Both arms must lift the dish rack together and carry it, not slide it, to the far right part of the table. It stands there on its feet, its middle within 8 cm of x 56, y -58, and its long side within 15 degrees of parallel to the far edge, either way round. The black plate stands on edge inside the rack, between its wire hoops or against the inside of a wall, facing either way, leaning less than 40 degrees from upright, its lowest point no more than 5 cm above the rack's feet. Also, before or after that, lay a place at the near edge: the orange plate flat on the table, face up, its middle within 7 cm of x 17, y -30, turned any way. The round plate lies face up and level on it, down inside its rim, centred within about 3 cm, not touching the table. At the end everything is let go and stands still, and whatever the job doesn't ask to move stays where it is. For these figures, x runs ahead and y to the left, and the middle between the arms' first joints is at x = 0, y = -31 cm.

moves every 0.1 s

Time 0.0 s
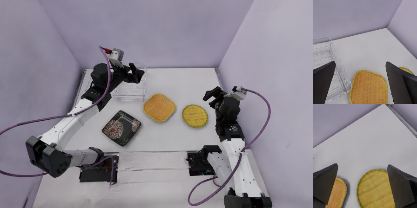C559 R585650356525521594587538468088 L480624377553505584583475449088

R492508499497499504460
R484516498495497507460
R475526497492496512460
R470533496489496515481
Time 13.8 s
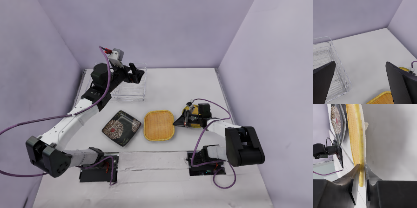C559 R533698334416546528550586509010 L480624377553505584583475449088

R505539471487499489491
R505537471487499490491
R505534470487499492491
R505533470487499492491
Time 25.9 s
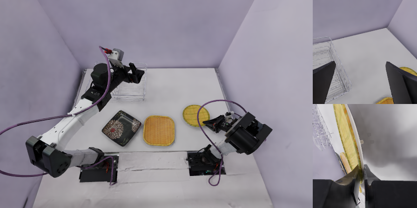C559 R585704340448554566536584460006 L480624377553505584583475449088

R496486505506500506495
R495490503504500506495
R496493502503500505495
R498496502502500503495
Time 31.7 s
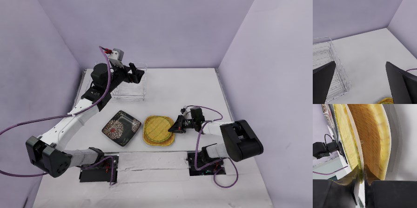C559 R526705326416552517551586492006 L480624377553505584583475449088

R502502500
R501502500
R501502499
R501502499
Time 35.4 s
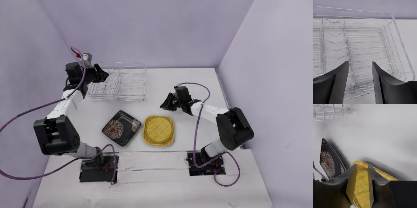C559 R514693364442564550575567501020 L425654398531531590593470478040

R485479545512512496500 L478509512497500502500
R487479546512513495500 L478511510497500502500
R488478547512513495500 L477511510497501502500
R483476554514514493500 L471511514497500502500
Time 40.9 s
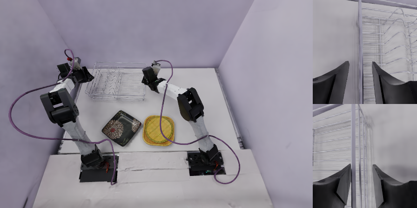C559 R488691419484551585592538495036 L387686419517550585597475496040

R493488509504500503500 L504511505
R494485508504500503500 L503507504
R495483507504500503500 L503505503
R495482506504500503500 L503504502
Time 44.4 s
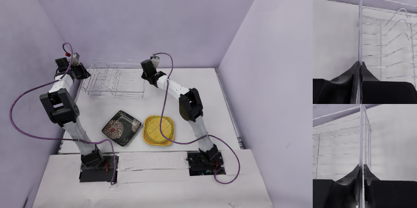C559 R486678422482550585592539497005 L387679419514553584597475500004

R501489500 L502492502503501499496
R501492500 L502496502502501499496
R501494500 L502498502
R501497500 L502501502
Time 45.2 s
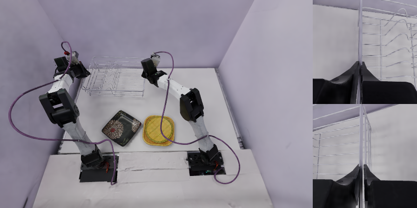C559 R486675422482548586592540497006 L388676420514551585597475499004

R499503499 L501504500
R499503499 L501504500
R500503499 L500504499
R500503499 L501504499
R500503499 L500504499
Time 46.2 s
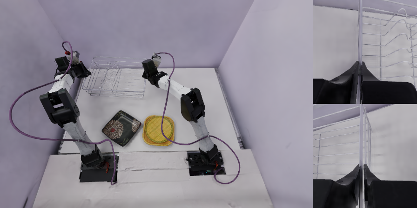C559 R489676421483548586591540495006 L390676421516551585597474498004

R543500503 L545504497
R542498505 L543501496
R541495507501496501496 L543497497501497501496
R539495507502496501496 L542496497502496501496
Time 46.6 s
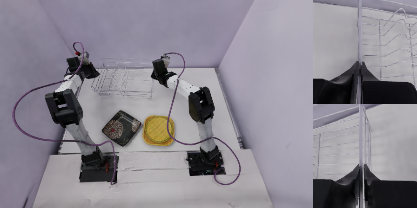C559 R503677421484550585591540493006 L405677420517552584596473497004

R539496507502495501496 L541498496501496501496
R541498506502495500496 L542500496501496501496
R541498506502495500496 L543501496501496502496
R540498506502495500496 L542501496501496502496
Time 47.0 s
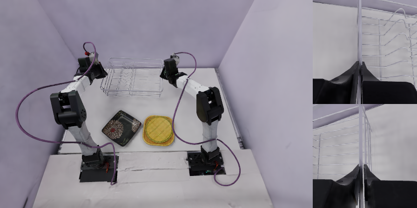C559 R518676421483550585591541494006 L420677420516552584596473498004

R540498506502495500496 L542501496501495502496
R540498506503495500496 L542500496501496502496
R539498506503495501496 L541501496501496502496
R539498506502495501496 L541502496501496502496
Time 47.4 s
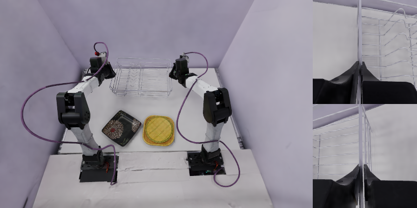C559 R533676422483550585591541494006 L434676420516551584596474498004

R539499506502494500496 L541502495501495502496
R539499506502495500496 L540503495501495502496
R540500505502495501496 L541503495501495503496
R540500505502495501495 L542503495500495503496
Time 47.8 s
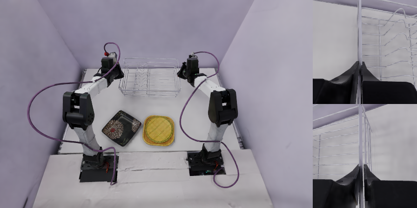C559 R547676422482550585591541496006 L449676419515551585596473499004

R539500505502495501496 L541504496501496503496
R540500505502495501495 L542504497501496503496
R540500505502495501495 L543504499501496503496
R541501505502496501495 L543505502500496503496
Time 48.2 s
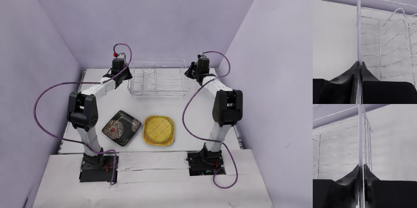C559 R560675423479549585591542498006 L462675417513550586597474500004

R542503505501496501495 L545509503500496503496
R543507504500496500495 L545515502498496502496
R542510503499496500495 L544519500497496502496
R542513503498496500495 L544521499497495502496
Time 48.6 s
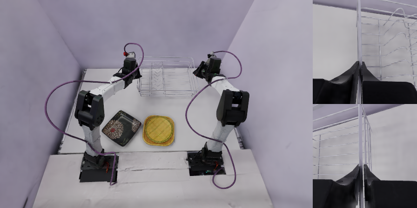C559 R575674424480546586591542499006 L477673418514548587597474499004

R542515504498496500495 L543523498496495503496
R540517506498495501495 L542525497496494503496
R539521507497494501495 L541528497496494503496
R538525509497494501495 L540531497496494504496
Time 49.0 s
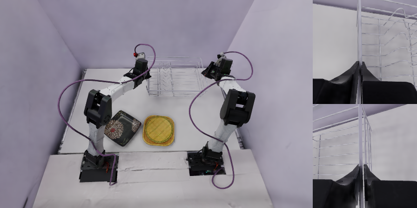C559 R590674423480545587591541499006 L492674418514547587596473499004

R535528508496494502495 L537533497496494504496
R522527506496494502495 L524531496496494504496
R517526506496494502495 L519530496496494505496
R513525506496494503495 L515528496496494505496
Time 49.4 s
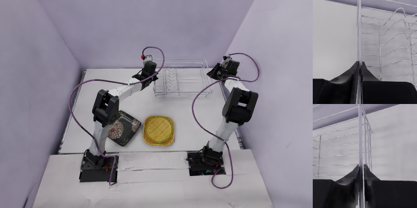C559 R600677424480545587591541500006 L502678418513548587596473501004

R515524507496495503495 L515526498497495505496
R513524505496494503495 L515526497497495505496
R507524503495495503495 L510526496497496505496
R502527503495495503495 L504527497497496505496
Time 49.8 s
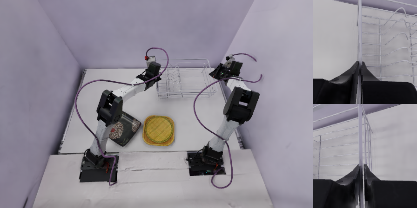C559 R605678425480545587591541500006 L507680418512548587596472502004

R498528503495495503495 L500528497497496505496
R497529504495495503495 L499529497497496506496
R497531504495495503495 L499531498498496506496
R496533504496495503495 L499533498498496506496
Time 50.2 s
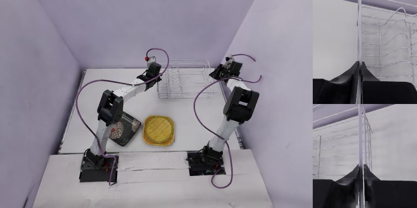C559 R605680425480546587591541500006 L507681418512549586596472502004

R496533503496495503495 L499533497498496505496
R496531503496495503495 L499531497498497505496
R496529502496495503495 L499530497498497505496
R496529502496495503495 L498530497498497505496
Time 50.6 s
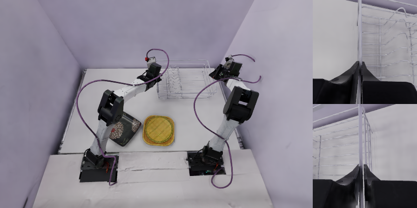C559 R605680425479545587591541501006 L507682418512549586596472502004

R496530501496495503495 L498530496498496506496
R496530501496495503495 L498530497498496506496
R496530501495495503495 L498530496498497506496
R496529500495496503495 L498528496498497505496
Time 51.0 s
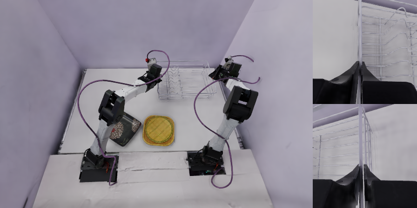C559 R605684426478545586591541501006 L507686417511550586596473504004

R495521498495496503495 L497522497498498505496
R494508498497497503495 L497509499500499504496
R494501497498498503496 L497503500
R494501498498498503495 L496503501
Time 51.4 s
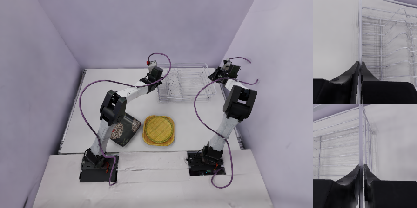C559 R605687426477547585591541502006 L508689417509550586597475505004

R495501498498498502495 L497503501
R495501498498498502495 L497503501
R495501497498498502495 L497503500
R497501497 L497503500
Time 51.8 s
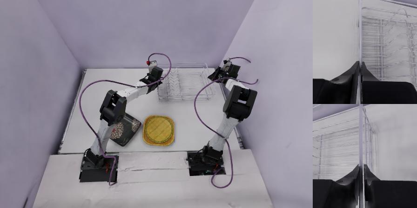C559 R605687426476547585591542502006 L507689417508550586597476505004

R498501498 L498503500
R498501498 L498503500
R498501499 L498503500
L499503500
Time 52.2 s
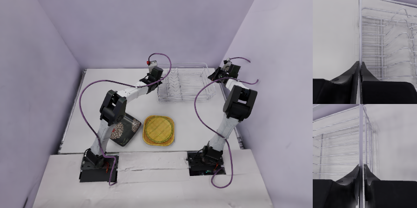C559 R605687425475547584590543502006 L507689417508550586597477504004

L499503500
L499502500
L499502500
L499503500
L499503500
L499502500
L499502500
R499500500500500500531 L499502499499500500537
R499500500500500500531 L499502500499500500537
R500501500500500500527 L499503499499500500531
R507505500499503496500 L497504498
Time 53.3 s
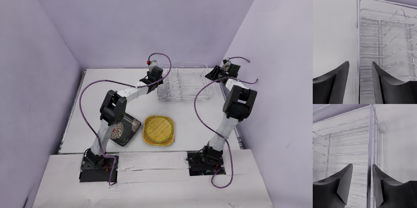C559 R602686425470545584588547506036 L508688417509549587597476504040

R511506500499505495500 L497504498
R511506500499505495500 L497503498
R510506500499504496500 L497503498
R513495494499503496500 L494492492
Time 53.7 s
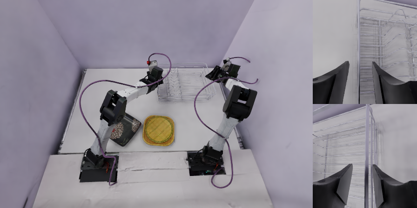C559 R603686426473546584589546504036 L508688417509549587597476504040

R516484488499502497500 L491480486
R520470480 L488465478
R525456475 L486444473
R518445480500497499500 L479431473503500499500
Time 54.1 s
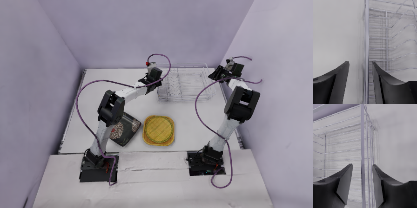C559 R608681422476549584590544501036 L504687412507553584598479505040

R505441487499493500500 L472432475504500500500
R491446491497489502500 L465446475502501503500
R475460488493487503500 L458466479500501505500
R466473486490487505500 L452479482499502507500
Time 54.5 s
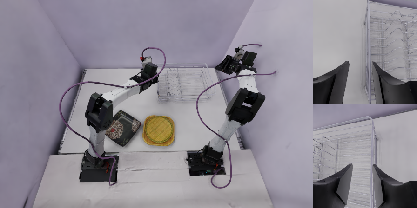C559 R610660422473546584591541507036 L497672405508551586597478504040

R459483485488486505500 L446484484499502507500
R463496487489488506500 L458483488500502506500
R461503487488488506500 L462477488502503505500
R460510486487489506500 L463474488502504504500
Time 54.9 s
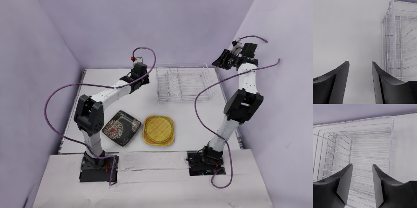C559 R600652420464550579589543513036 L483672402505554584598483505040

R455507487487488505500 L458476484502505505500
R460505489490489505500 L465476488503504504500
R459505488491489505500 L462475488503503504500
R460509487490490505500 L463476487502504504500
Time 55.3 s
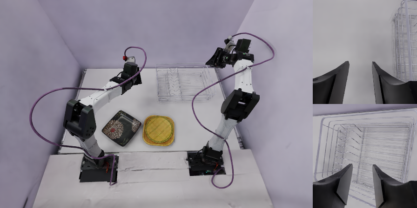C559 R588650418457554573587546518036 L471669399504554584599486504040

R455508486490489505500 L459478484502505505500
R462505488492490504500 L466479486502504505500
R460506488492490504500 L464479485502504505500
R460508486492490504500 L464480484501504506500
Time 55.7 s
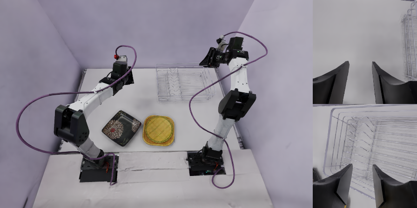C559 R577649415451556566585548522036 L460664396504553585599489503040

R456509485491489504500 L460482480499505506500
R462507487492490504500 L466483483500504506500
R461506485492490504500 L464482483500504506500
R461506485492490504500 L464485482500505506500
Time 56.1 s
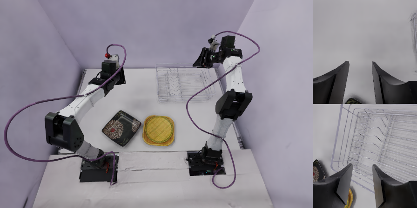C559 R565648412445559560582550527036 L449660393503553585600492502040

R457510483490489505500 L460486479499505506500
R463509485491491504500 L467487482499504506500
R461510485491490505500 L467485482499504506500
R461512484490490505500 L467485481499506506500
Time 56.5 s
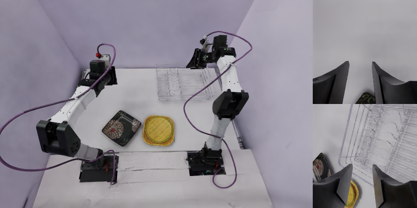C559 R554648409440560553580551532036 L438658390501554584600496501040

R457513482489489505500 L462485479499506506500
R463512485490491505500 L467485482500505505500
R461513483490491505500 L482488486500505504500
R461514481489491505500 L499494490500506503500
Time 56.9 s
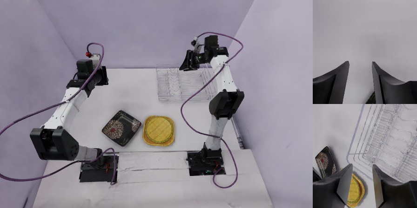C559 R543649405435561545576553538036 L427654387500554584600499500040

R456515479488489505500 L504498492499505502500
R464515481488491505500 L502497494500504502500
R463517481487491505500 L502496494500503502500
R464517480487491505500 L501496494500503502500
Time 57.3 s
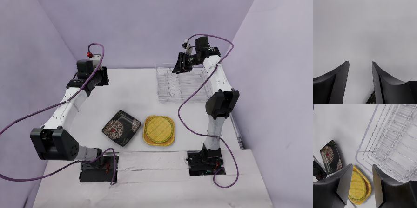C559 R532651401431563536572556542036 L428655386502555583600500498040

R458517478487490505500 L501496494
R466515481489491505500 L501495496
R463515479489490505500 L501497498
R464517479488490505500
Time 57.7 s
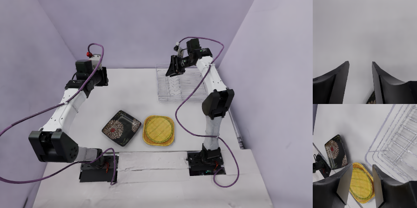C559 R522654396427563527567559545036 L428653385503555584600501496040

R460520476487490505500
R468519480488492504500
R466520478488491504500
R466523477487491504500
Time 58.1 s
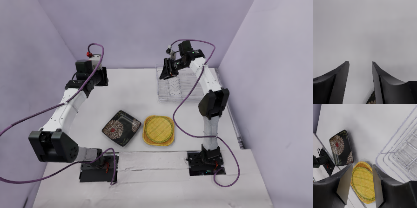C559 R512656391424562518562562548036 L428653385503555584600501496040

R461528475486489504500
R468527480487491503500
R467529478487491503500
R468529478487491503500
